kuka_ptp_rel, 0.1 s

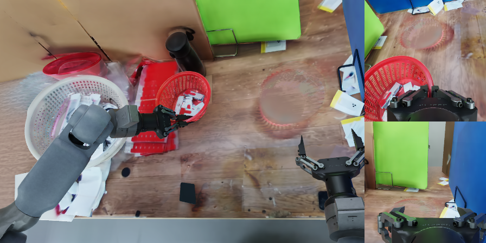R joints -98 79 34 127 9 -14 -5, 421 -216 136, 95 15 -28, 16 -99 1, 103. L joints 41 -34 -1 -109 -7 29 51, 468 139 100, 35 -56 -75, -94 -23 -27, 7. Camera 136 -189 859, 37 40 -84, 15 -92 -37

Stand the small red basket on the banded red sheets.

L: PTP_REL {A1 0.91, A2 0.46, A3 -1.22, A4 0.27, A5 -0.68, A6 1.08, A7 -0.93}
L: GRIP(0.0)
